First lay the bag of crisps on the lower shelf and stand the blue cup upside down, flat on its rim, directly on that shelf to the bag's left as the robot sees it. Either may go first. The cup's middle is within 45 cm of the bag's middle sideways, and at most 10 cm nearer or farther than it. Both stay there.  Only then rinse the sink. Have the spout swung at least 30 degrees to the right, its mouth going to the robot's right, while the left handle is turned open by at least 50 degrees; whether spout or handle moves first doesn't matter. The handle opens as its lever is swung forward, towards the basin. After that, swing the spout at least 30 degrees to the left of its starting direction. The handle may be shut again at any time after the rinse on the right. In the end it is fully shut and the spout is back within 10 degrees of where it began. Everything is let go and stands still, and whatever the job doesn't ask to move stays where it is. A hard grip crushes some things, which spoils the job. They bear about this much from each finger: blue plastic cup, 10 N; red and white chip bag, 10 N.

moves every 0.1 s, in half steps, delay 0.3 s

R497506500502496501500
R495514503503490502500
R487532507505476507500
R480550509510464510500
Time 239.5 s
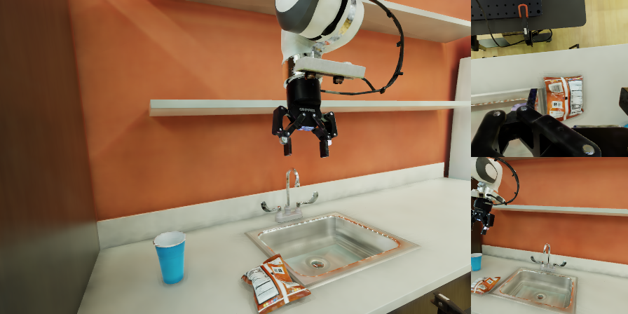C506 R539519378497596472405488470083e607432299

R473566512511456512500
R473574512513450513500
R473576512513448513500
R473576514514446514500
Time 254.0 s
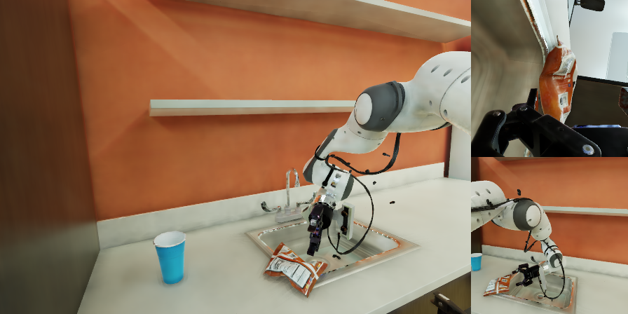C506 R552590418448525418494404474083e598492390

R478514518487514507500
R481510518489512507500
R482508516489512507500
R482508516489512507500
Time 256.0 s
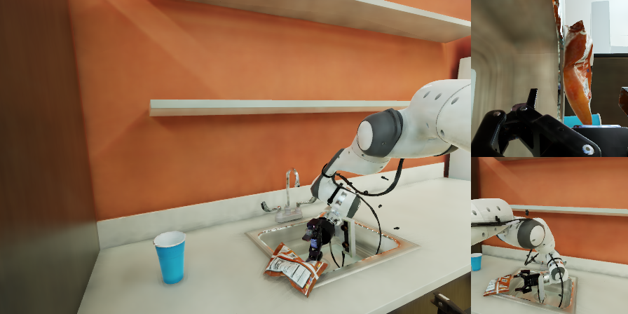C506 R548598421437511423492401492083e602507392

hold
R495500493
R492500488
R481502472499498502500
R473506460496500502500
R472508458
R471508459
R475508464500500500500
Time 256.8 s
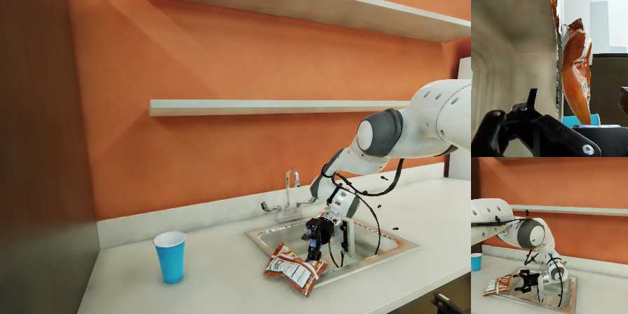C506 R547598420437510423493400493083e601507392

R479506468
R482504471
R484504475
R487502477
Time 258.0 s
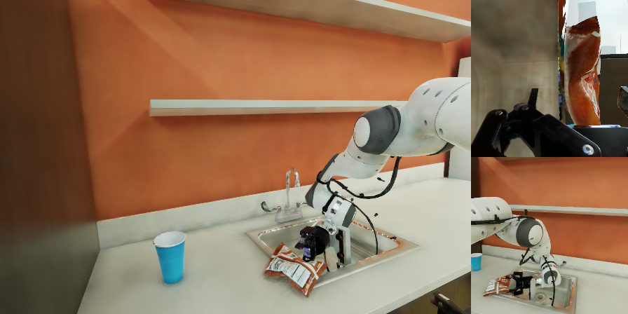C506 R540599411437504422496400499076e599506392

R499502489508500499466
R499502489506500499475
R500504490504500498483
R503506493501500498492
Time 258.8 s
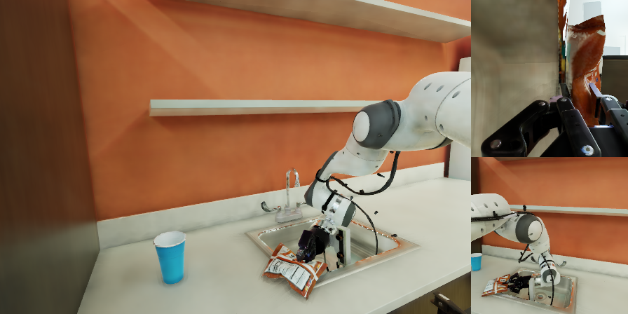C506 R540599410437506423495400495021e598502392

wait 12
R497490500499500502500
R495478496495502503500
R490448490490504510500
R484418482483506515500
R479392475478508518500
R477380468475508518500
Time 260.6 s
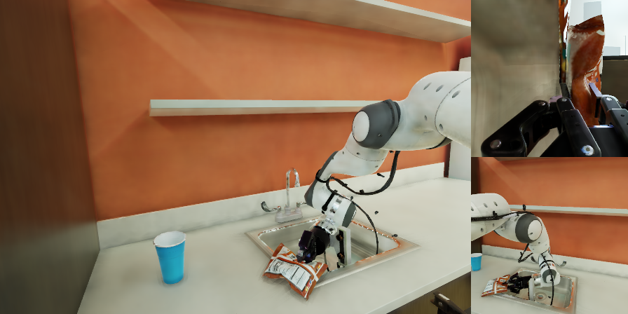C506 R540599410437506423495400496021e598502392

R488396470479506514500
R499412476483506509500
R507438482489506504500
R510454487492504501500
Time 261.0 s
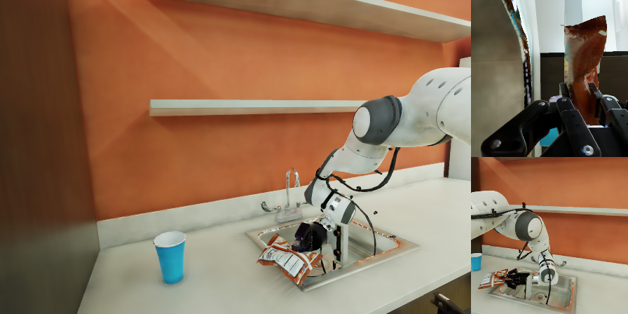C506 R535588408435494424505400504021e598500391

R512466489493504499500
R510470490493502499500
R510472490494502501500
R509474492494502501500
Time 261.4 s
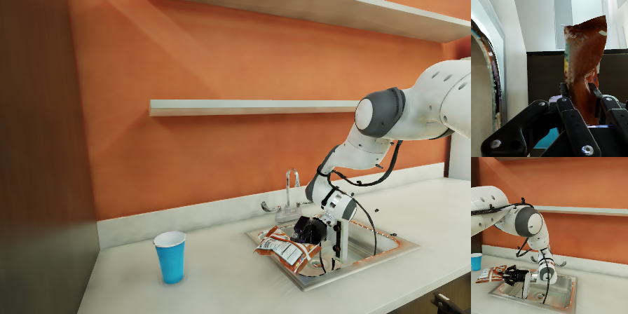C506 R534582407434490425508401507021e599496391

R509476492
R509484495
R507492495
R502498497
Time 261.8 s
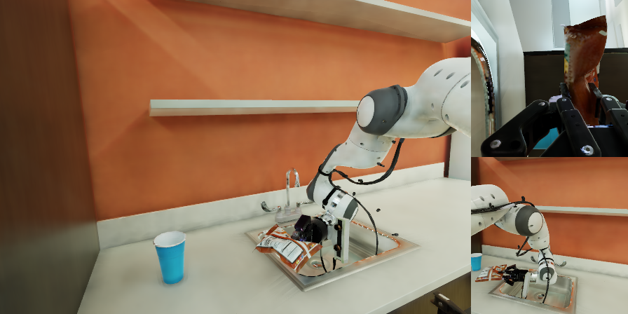C506 R535580406434488426508401509021e600495390

R500504497
R498506496
R498508499
R501508498
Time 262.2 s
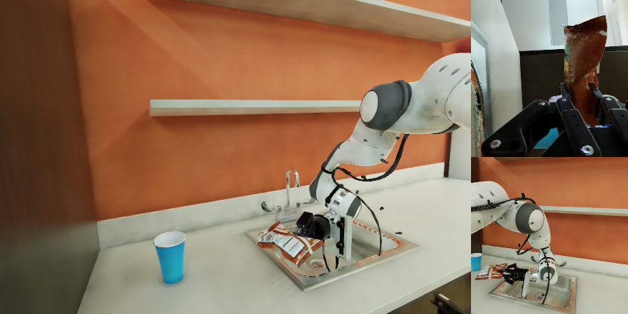C506 R536578406433487427508401510021e602493390

R500508500
R500508500
R500508500
R499508502
R499506502
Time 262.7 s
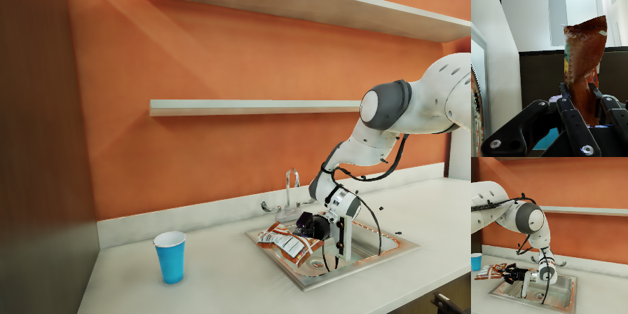C506 R536578405433487427508401510021e602492390

R500506503
R500506503
R500504503
R500504503
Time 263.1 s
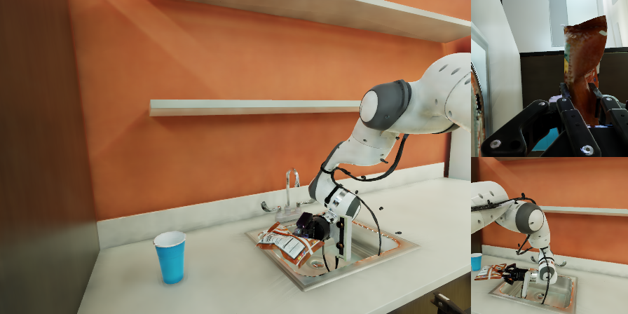C506 R536578405433487427508401510021e602493390

R500502503
hold
hold
hold
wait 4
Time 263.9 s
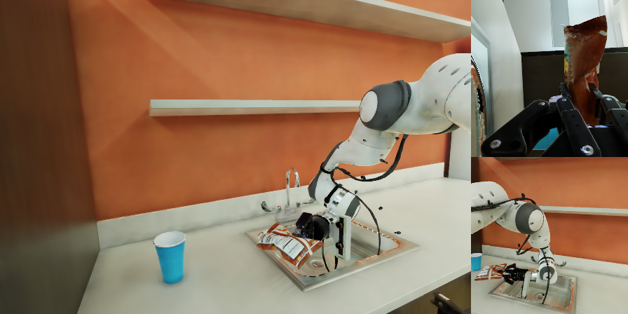C506 R535579405433488426508401510021e602493390

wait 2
R505486504500506500500
R508474509500510500500
R515440522500524500500
R520406536500540500500
R526374544500552500500
R532356543500560497500
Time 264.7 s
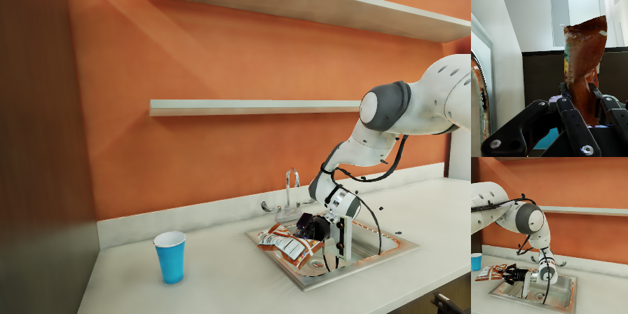C506 R536579406433488427507401509021e602492390

R532352541498564496500
R529352534498564493500
R526356531495564493500
R523358529495564493500
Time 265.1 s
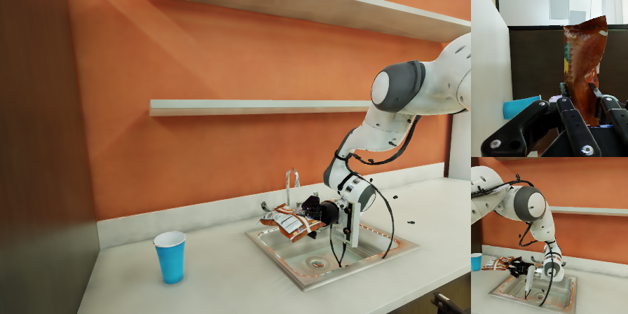C506 R540565415420487442511401507021e607480385

R523362529495564493500
R526364528493564492500
R528364530493564492500
R530366529492564494500
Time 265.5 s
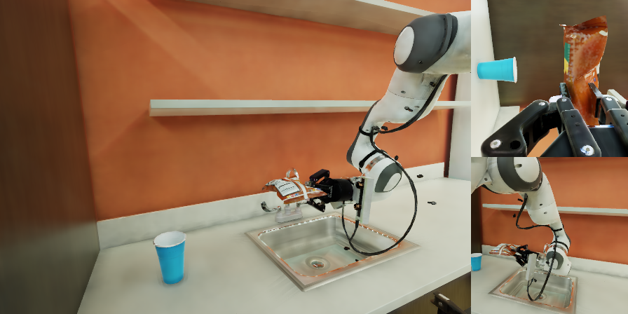C506 R545545423407487467513401502021e612461373

R533366529492564494500
R534368527491564495500
R536370529493564497500
R537372527493564497500
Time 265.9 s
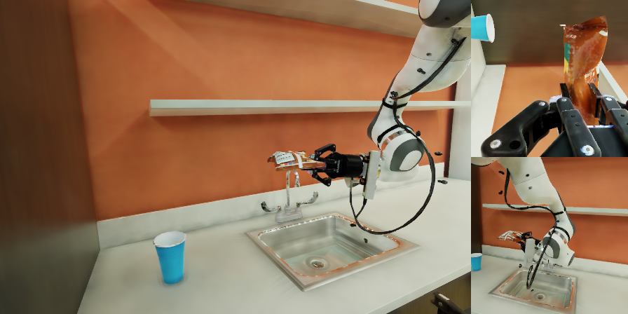C506 R549525431401489494512401498021e611445356

R540374527493562497500
R540376527490560497500
R537376527490556497500
R536376529488554496500
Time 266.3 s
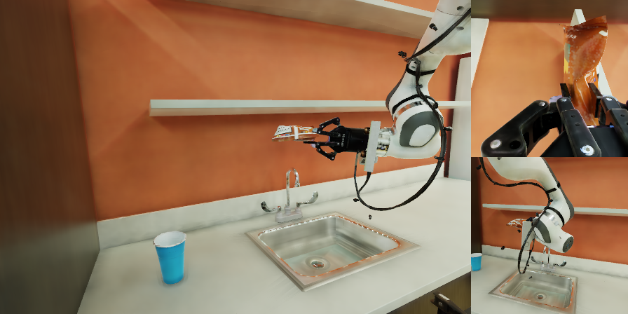C506 R554505440403490522509401495021e607435335

R536376532487548494500
R538376536487544494500
R538378543485540493500
R536380552485536493500
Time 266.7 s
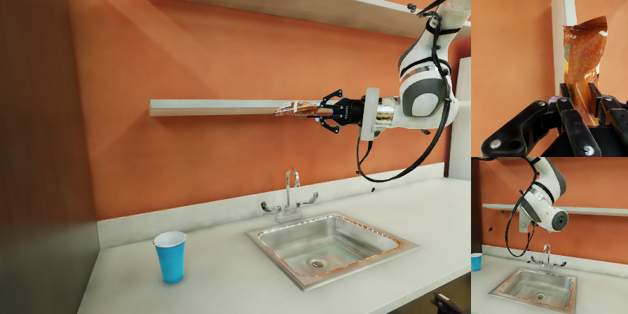C506 R560486447412493546504400494021e603431314

R524398563483532492500
R513416570482528491500
R496450579480524489500
R484472584479520488500
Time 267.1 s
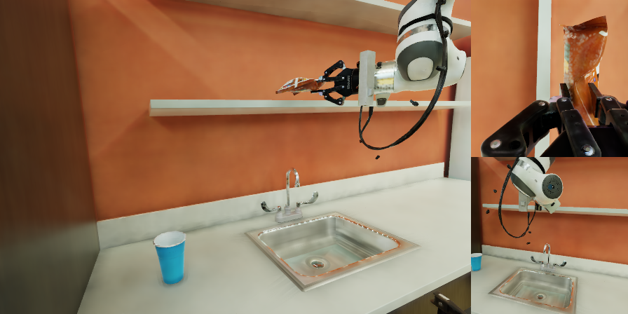C506 R565466454421500562498400497021e599432301

R469500593479516488500
R461520600477514487500
R468526585481512492500
R467530586481510492500
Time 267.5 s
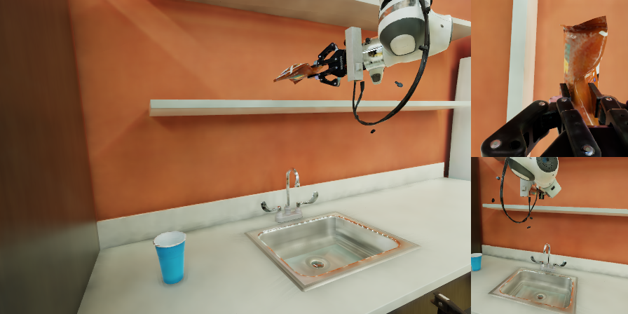C506 R563454463429508570492400504021e598432302

R464530587481510492500
R470526576483510492500
R469526575482510491533
R472526570482510491533
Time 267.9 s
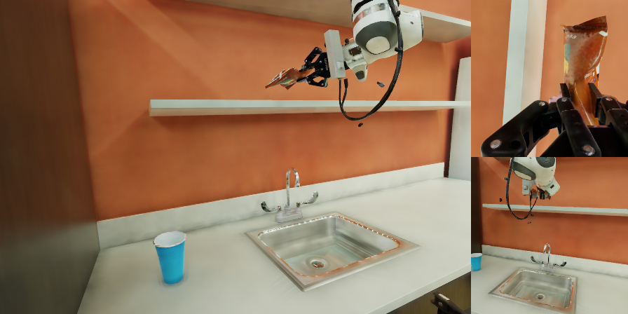C506 R557456473432518571485402511021e598431311

R474524564482510491531
R484518549485510496522
R489520542481508492514
R494524536477508487506
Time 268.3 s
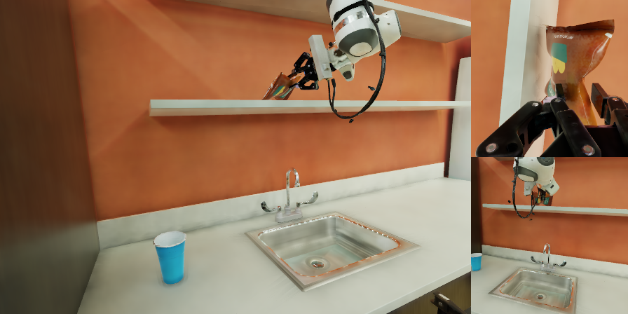C506 R551459482435528571479404519036e598432321

R495522532476508486500
R496516527483508492500
R497518523483508492500
R498520522482508491500
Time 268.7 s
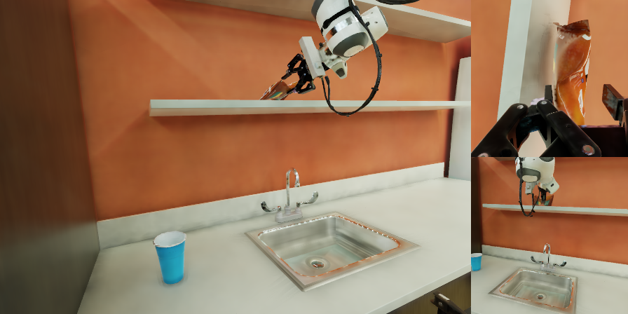C506 R549462486438539568472408527054e598433327

R497522520479508488500
R493520518479506491500
R493518515481504492500
R496518515481504495500
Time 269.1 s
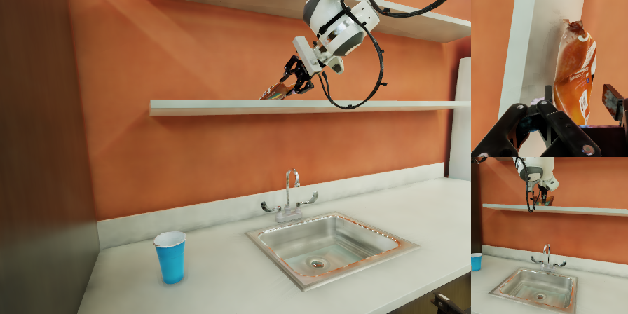C506 R548464488443549566465413534054e598433330

R497514513486504499500
R498510512490504500500
R499508507493504502500
R499508504493502502500
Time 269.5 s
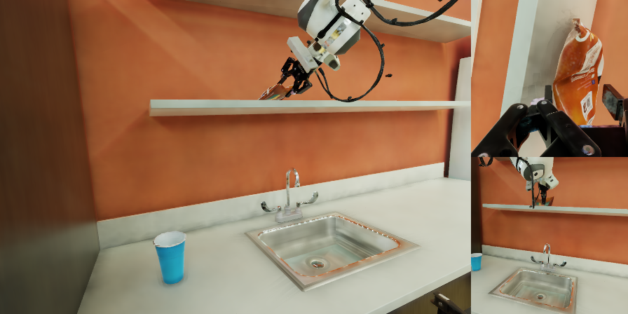C506 R547465490446556563461417540054e598434333

R500508503495502503500
R500508503495502503500
R502506504
R503504502
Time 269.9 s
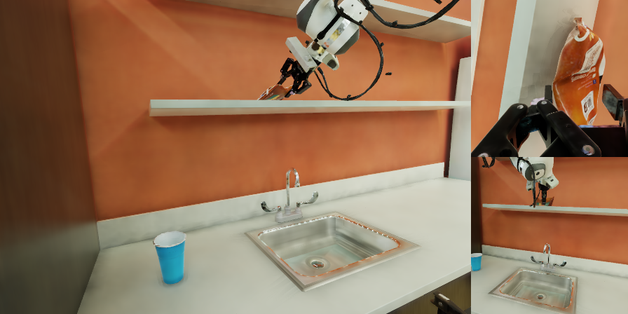C506 R547466490447558562460419542054e599434334

hold
hold
hold
hold
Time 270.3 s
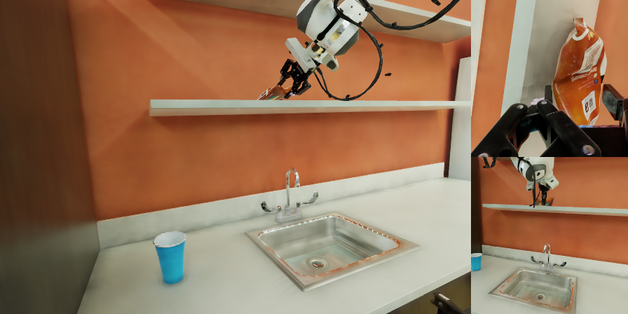C506 R546467491447559561461419544054e599435335

hold
hold
hold
R506500489500500500511
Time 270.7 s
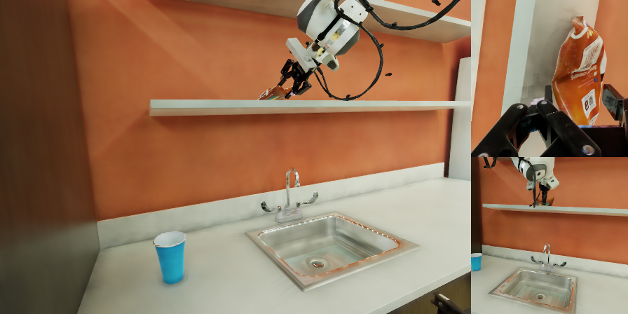C506 R547467491447559561462419545054e599435335

R515498481500500500511
R534496458500500500509
R551492436
R544494435
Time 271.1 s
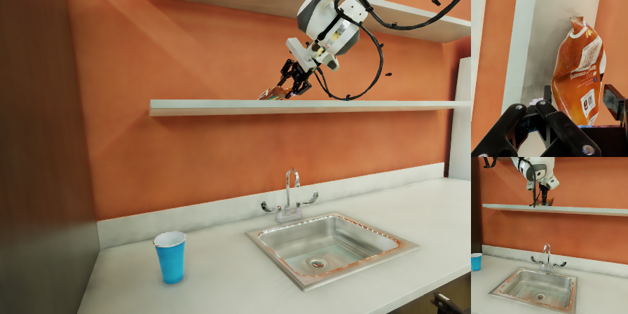C506 R547467491447559561462419545060e599434335

R551496420
R554500413
R548504421
R541516410500500503518
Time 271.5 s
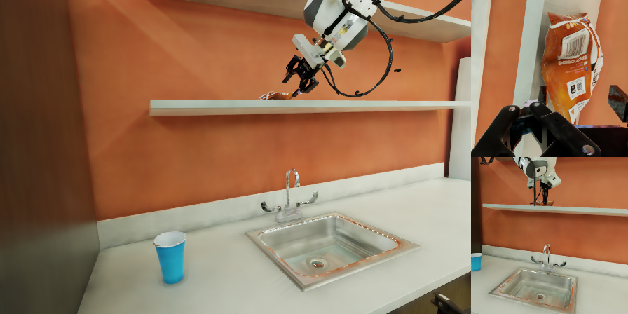C506 R552465487447559561462420545065e599433330

R530526401498498506518
R510544398495498509516
R494556398496498512508
R484558408496498512500
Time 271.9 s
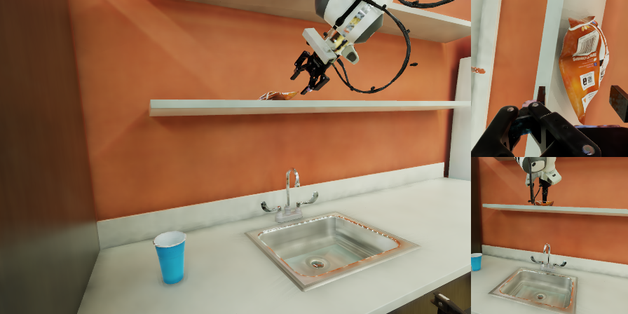C506 R558465478447560560462420546071e598432321

R475562413494498513500
R468564418494498513500
R464566420495498516500
R476550437497498513500
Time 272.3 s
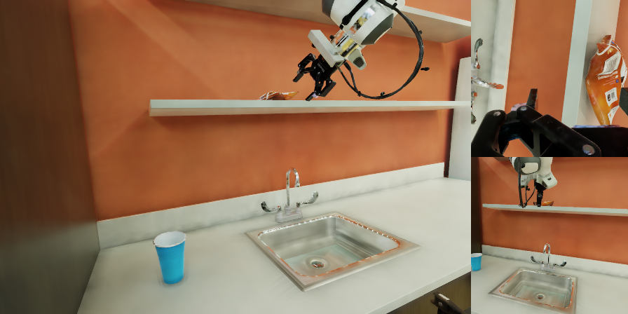C506 R557471468444560557465420549083e597431313

R479550440497500513500
R477552438497500513500
R468560434496500515500
R478546444498502512500
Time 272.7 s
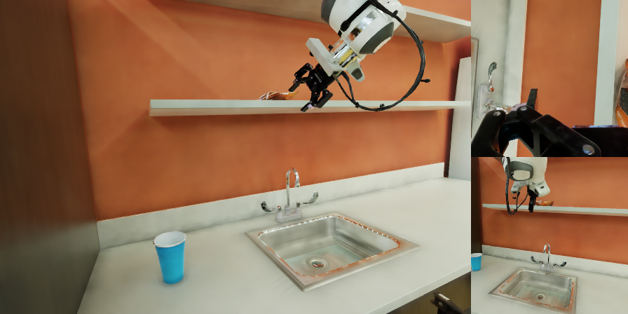C506 R550481458438559552469421553083e597431307

R477548446497502513500
R476552447496504515500
R469562442493504515500
R481550454497504510500
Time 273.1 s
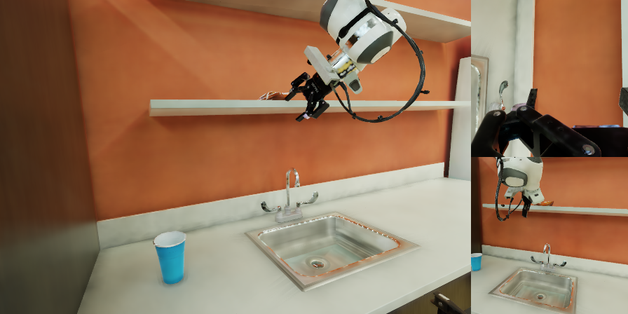C506 R544489451434558548473422557083e597431304

R478552457496504512500
R474556456493506512500
R466566453492506514500
R477554461494506511500
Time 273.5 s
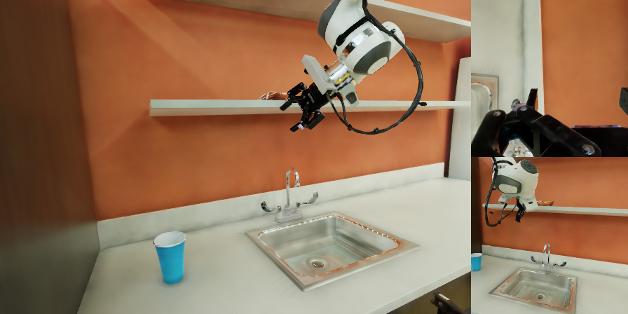C506 R538497445430556544477424561083e597432303

R475558464493506509500
R469564468491506511500
R461574466487506513500
R472564475490506510500
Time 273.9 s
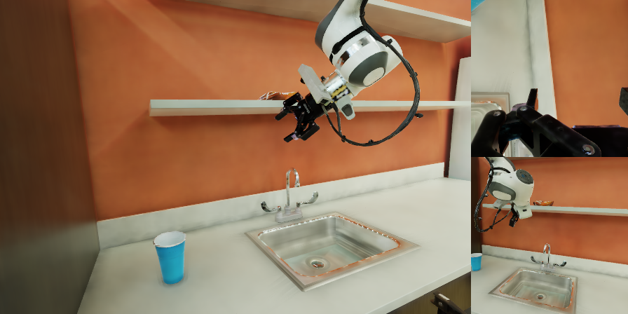C506 R532504438426554540482427566083e597432303

R470568476488508508500
R467570477487508510500
R460578473484508513500
R472566480488508508500
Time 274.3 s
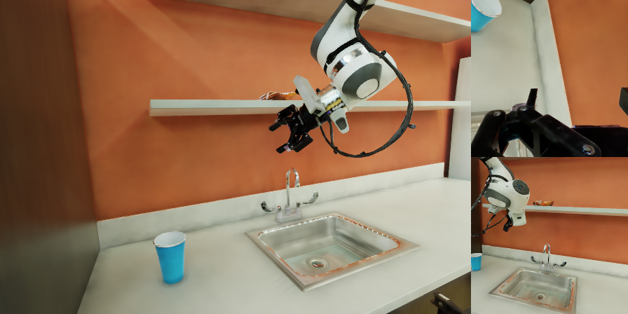C506 R526512434423553536486431571083e597431305

R471570479488508508500
R468574479485508509500
R459582475483508512500
R471570479487506507500
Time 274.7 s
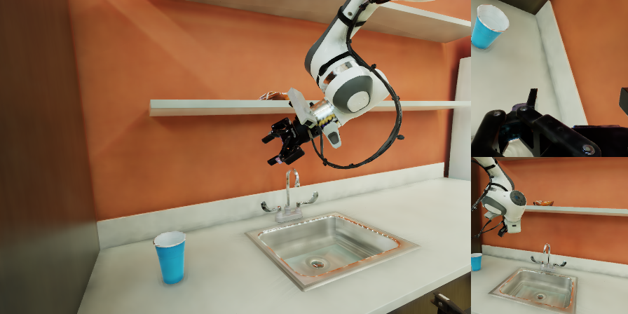C506 R519521430420550532491437577083e596431310

R469572478485506509500
R466574478484508510500
R456578475482508513500
R465564480487506510500
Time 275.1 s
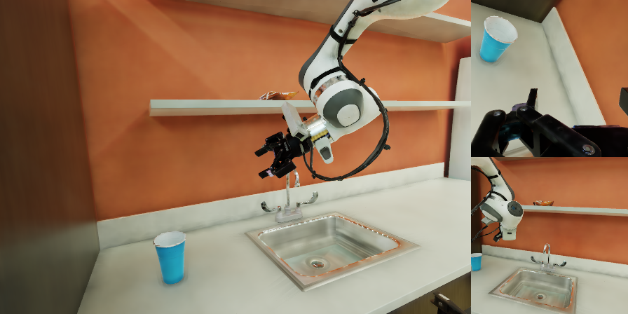C506 R513530426417548528496444583083e595432317

R464568481487506510500
R460568483486506512500
R452576480482506513500
R463566486487506510500
